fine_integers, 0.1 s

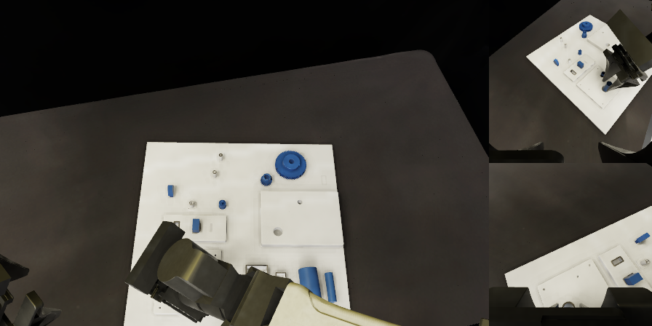R 282 66 52, 45 50 -74, 75 -66 1, 29. L 298 252 170, 38 -62 -69, -86 -52 0, 74. Camera 141 20 744, 44 -14 -89, -25 -97 3
28226,6561,5214,-24527,-11060,-9467,2867,29821,25223,16958,22413,-12605,9656,7400

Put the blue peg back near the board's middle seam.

27764,6150,4094,-24580,-11095,-9393,2828,29831,25217,16983,22402,-12619,9669,7400
